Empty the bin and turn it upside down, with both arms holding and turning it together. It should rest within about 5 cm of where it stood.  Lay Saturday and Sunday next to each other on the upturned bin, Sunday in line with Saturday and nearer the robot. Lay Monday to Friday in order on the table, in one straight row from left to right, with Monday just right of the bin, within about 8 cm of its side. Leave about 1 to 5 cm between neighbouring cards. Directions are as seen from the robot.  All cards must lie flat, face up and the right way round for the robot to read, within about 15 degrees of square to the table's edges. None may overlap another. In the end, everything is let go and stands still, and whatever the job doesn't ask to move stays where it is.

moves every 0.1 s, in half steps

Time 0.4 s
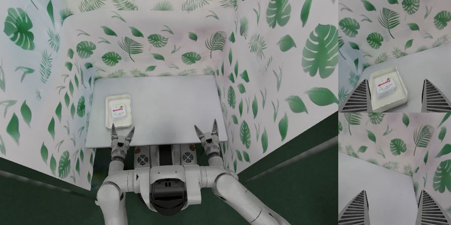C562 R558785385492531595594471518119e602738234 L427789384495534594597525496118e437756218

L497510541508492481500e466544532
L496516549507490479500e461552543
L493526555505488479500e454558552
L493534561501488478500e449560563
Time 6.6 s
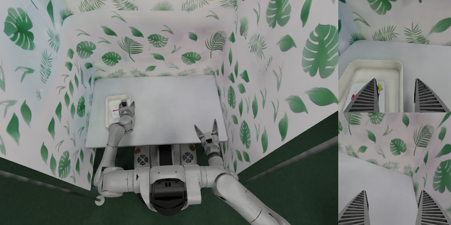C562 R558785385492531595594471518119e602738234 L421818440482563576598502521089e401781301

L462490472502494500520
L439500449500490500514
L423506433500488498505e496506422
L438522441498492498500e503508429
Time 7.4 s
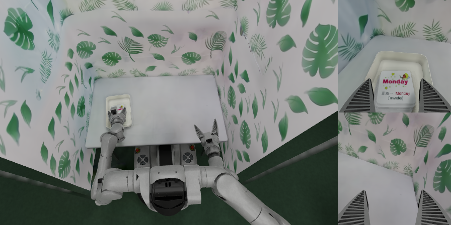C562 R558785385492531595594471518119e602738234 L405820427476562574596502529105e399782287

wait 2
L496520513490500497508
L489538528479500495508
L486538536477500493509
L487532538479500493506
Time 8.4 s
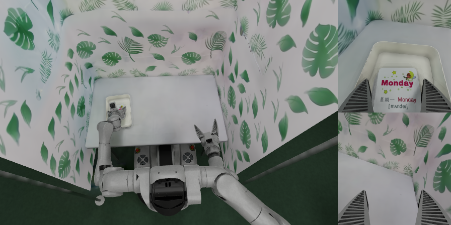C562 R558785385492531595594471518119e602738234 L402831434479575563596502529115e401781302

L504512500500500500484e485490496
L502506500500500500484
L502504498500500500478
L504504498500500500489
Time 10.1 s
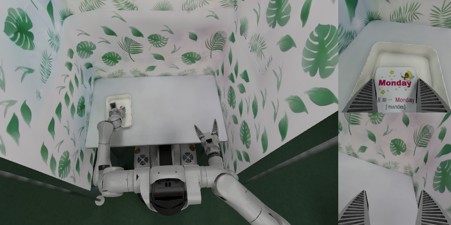C562 R558785385492531595594471518119e602738234 L403830433480575563596502529092e399780303

L492492503
L492492503
L492492503
L494494503
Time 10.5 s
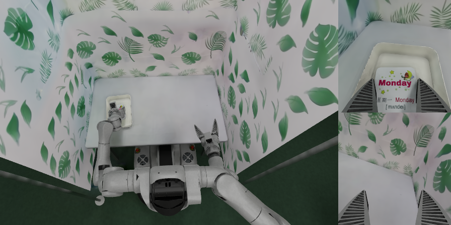C562 R558785385492531595594471518119e602738234 L403829433479575563596502529092e399780302

L496496502
L498498502
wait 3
L498470502510500503500
L498442502523500507500
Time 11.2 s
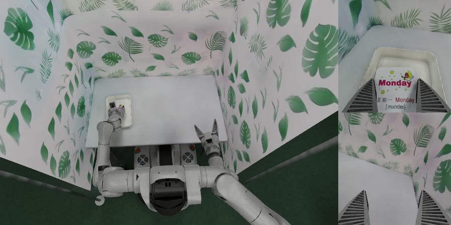C562 R558785385492531595594471518119e602738234 L402824435478571567595502530092e399780301

L542444513525506507500
L586458524519512506500
L619478538510516501500
L629490547504518500500
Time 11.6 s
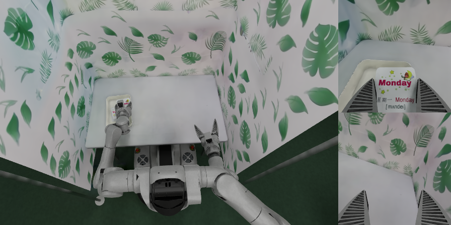C562 R558785385492531595594471518119e602738234 L420817440482563576598502522092e401781301

L631492552502518500500
L627490553502516500500e559512569
L627494553500516500500e565510571
L639502551498518498500
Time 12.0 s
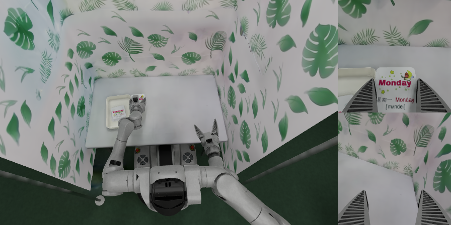C562 R558785385492531595594471518119e602738234 L445817450491563577599502510092e411783314

L591538535492512499500
L542574517486506498500
L511580505484502498500
L506568501486500500500
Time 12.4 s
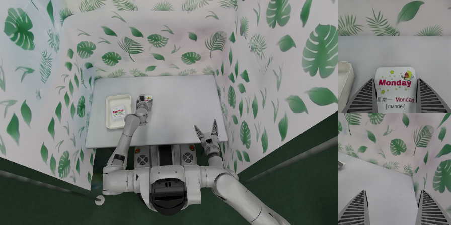C562 R558785385492531595594471518119e602738234 L453830453494570572600502506092e415782321

L506542501492500501500e517502508
L508522501
L506510497
L501508496
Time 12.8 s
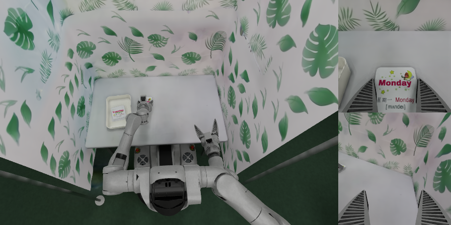C562 R558785385492531595594471518119e602738234 L454834454494571570600502506092e417782322

L502504498
L502504498
L502504498
L502504498
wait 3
L500502500500500500514
L500500500500500500511
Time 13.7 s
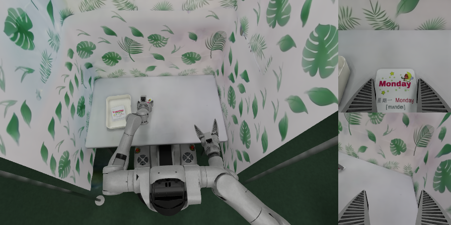C562 R558785385492531595594471518119e602738234 L454834453494571570600502506099e417782322

L500472500506500499507
L500442500514500500500
L468428486518496500500
L438428469518492502500
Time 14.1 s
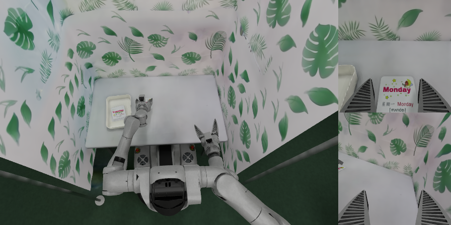C562 R558785385492531595594471518119e602738234 L450823452493564576600502508102e414784316

L405462447508486503500
L389494433502484500500e478516416
L380510428498484500505e477514410
L386514425498486500505
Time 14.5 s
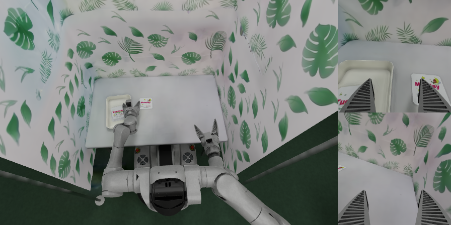C562 R558785385492531595594471518119e602738234 L430819442485562577598501518103e410786303

L390512427498486500505
L390510429498484500500
L417508446498488500500
L443506461500492500500
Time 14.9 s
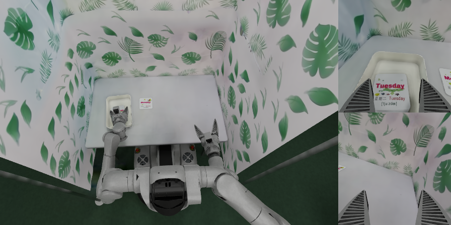C562 R558785385492531595594471518119e602738234 L407821428476562575596502529106e404785288

L473502479
L493502493
hold
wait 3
L497518510490502497500
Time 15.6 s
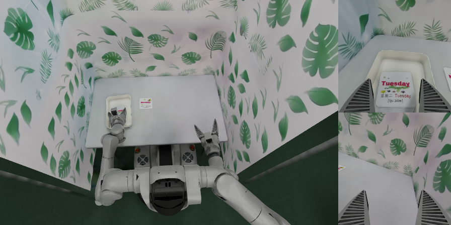C562 R558785385492531595594471518119e602738234 L405822427476563574596502529106e404785286

L493536521479502493500
L485538528477500493506
L490532530479498495506
L494524519488498497500
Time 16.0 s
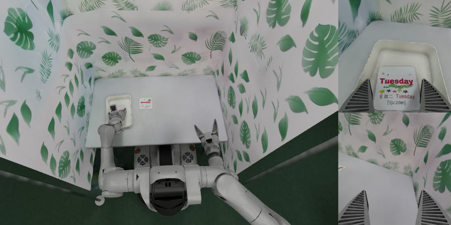C562 R558785385492531595594471518119e602738234 L403830430479574564596502529110e406785298

L499516510e482488514
L500516502e475486495
L492516499
L496510499498500500489
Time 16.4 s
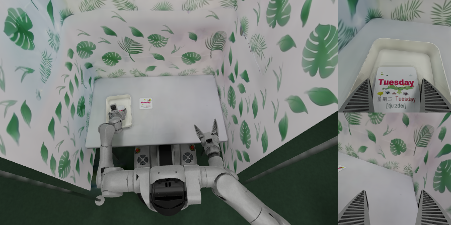C562 R558785385492531595594471518119e602738234 L403832431479575563596502530109e403783300

L500504498500502500489
L502502500500502500480
L500500498500500500488
L498500500500498500492
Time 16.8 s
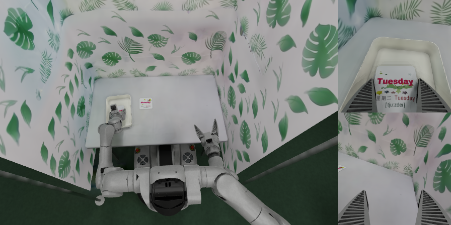C562 R558785385492531595594471518119e602738234 L403833431480575563596501529095e402783299

L498500500500500502492e492496501
L498500500500500502492e490494501
hold
hold
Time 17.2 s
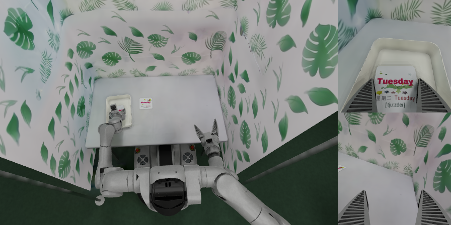C562 R558785385492531595594471518119e602738234 L403833431479575563596502529095e401782299

hold
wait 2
L502486500
L502472500
L498444502512500503490
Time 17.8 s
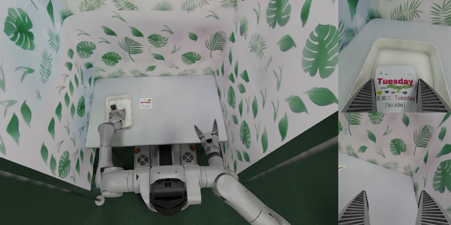C562 R558785385492531595594471518119e602738234 L403829431479574564596502529095e402783299

L499426504523500505490
L538436511525504507490
L579448522521510507490e503502488
L621472533512516503490
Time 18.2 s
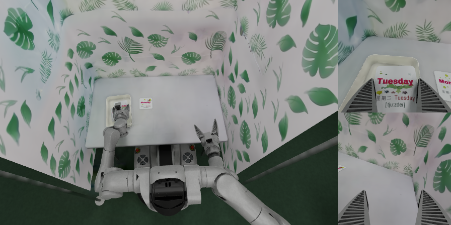C562 R558785385492531595594471518119e602738234 L415819434480563575597502525095e403783296

L628488541504516500490
L635492546502516500490
L635490548502516500490
L635496548502514500490e568514562
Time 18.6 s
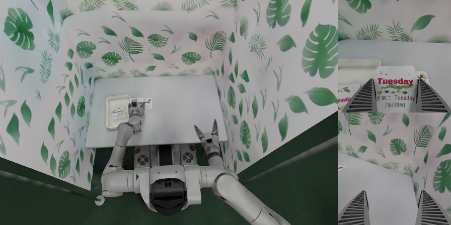C562 R558785385492531595594471518119e602738234 L442819442488563577599502513095e411785308

L633498548504512500490e578512559
L647512544502510498490
L641520545
L628526545498502498490
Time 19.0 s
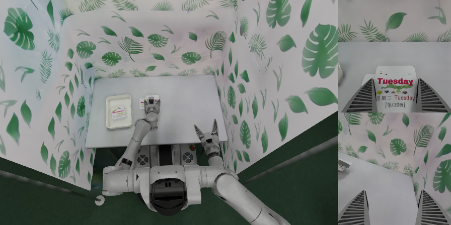C562 R558785385492531595594471518119e602738234 L471824450493563577600502507094e426786319

L622532543494504499490
L572540529486502498490e582486542
L528544515479500496490e564486530
L516536500486500498490
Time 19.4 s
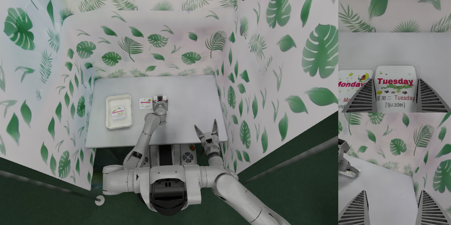C562 R558785385492531595594471518119e602738234 L482833454494571570600502506094e439784327

L512514503
L502504504
hold
L500498504
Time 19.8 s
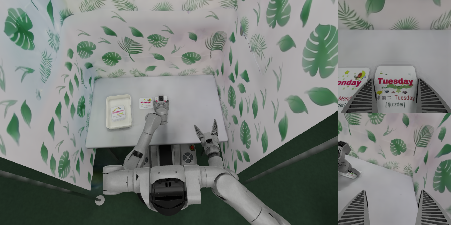C562 R558785385492531595594471518119e602738234 L483835454494571570600502506094e440783327

L500496502
L500496502
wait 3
L500498502500500500514
L500498502500500500509
L494476499508500499506
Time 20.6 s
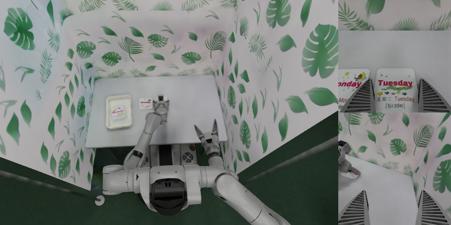C562 R558785385492531595594471518119e602738234 L483833455494570571600502506102e439784326

L487452496518500500500
L449450478518498502500e474530439
L411460463512498501500e460532424
L387478449
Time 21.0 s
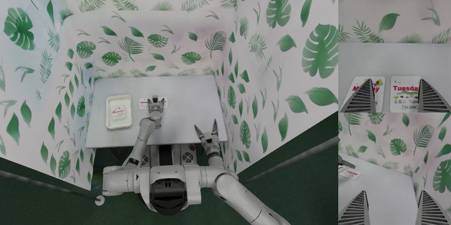C562 R558785385492531595594471518119e602738234 L471823451494562578600501507102e433788316

L380488444500496502500
L378494444498494502500
L380498444498492500500
L379502446498490500500
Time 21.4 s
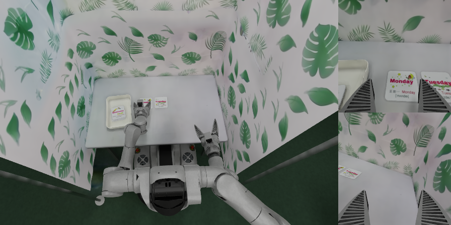C562 R558785385492531595594471518119e602738234 L446820441489562578599501512102e423790303

L381508446498488500500
L380508444498486500505
L382508444498484500505
L386510445498486500505e452486437
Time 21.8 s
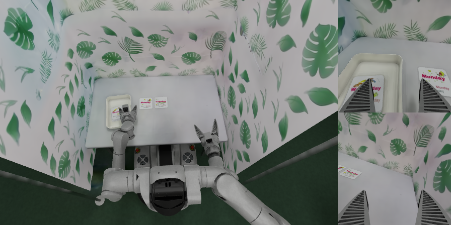C562 R558785385492531595594471518119e602738234 L422820431482562576597501522106e416790291

L391510449498486500500e446480440
L405504461498488502500
L434504470498492502500
L470504484
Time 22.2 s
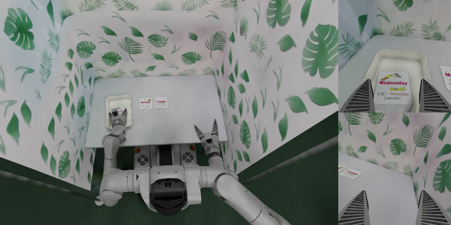C562 R558785385492531595594471518119e602738234 L406820425476562574596502529107e409787284

L491504493
hold
hold
hold
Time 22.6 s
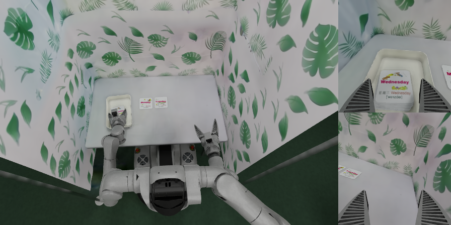C562 R558785385492531595594471518119e602738234 L406821424476562574596502529107e408787284

hold
L494520513491500495500
L487540528481502492500
L483544538477502495500
L483538540477502495500
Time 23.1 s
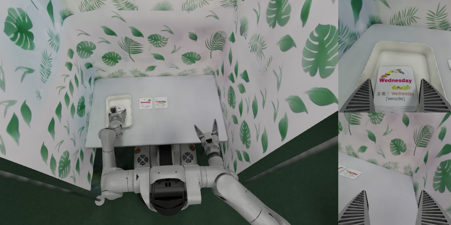C562 R558785385492531595594471518119e602738234 L404829428480573566596502527107e408787294

L489526526488500497500e476482553
L496514513e467482512
L492516501
L494516499
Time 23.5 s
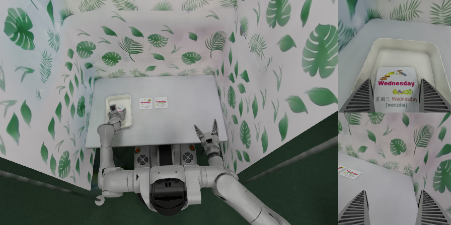C562 R558785385492531595594471518119e602738234 L403832431480575563596502528107e405784299

L500510500498500500493
L500504500500500500493e482490500
L500502500500500500482e480488498
L494502497498500502487
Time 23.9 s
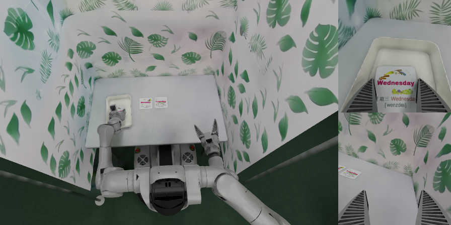C562 R558785385492531595594471518119e602738234 L403833431481575564596501528093e402783298

L498504498498500502494
L500504500500500500494
L500502500500500500494
L500502498498500500504
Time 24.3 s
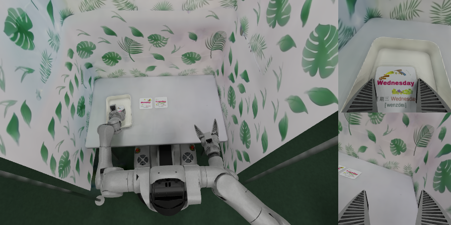C562 R558785385492531595594471518119e602738234 L403833431480575563596502528093e402783299

hold
hold
hold
L500488498
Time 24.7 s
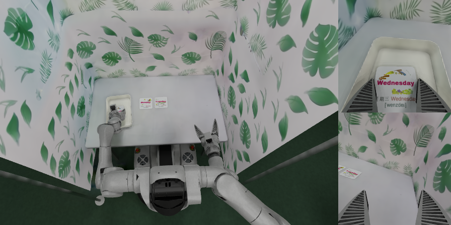C562 R558785385492531595594471518119e602738234 L403833431480575563596502528093e402783299

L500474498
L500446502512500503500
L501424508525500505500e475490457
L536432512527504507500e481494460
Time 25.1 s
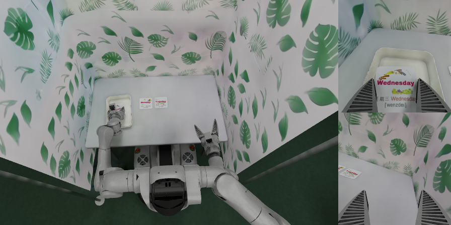C562 R558785385492531595594471518119e602738234 L404823431479568570596502527089e401783296

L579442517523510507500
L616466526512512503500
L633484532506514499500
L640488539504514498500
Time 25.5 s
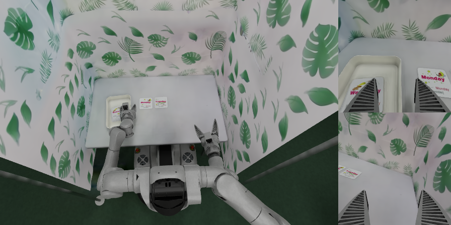C562 R558785385492531595594471518119e602738234 L428819436485563576598503518085e405784298

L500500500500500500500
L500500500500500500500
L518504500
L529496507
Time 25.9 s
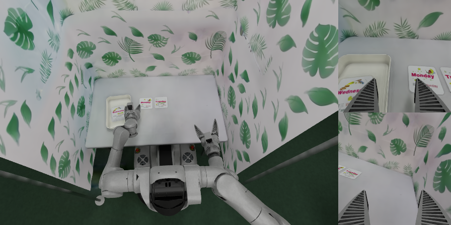C562 R558785385492531595594471518119e602738234 L433820436486564576599502516085e407785300

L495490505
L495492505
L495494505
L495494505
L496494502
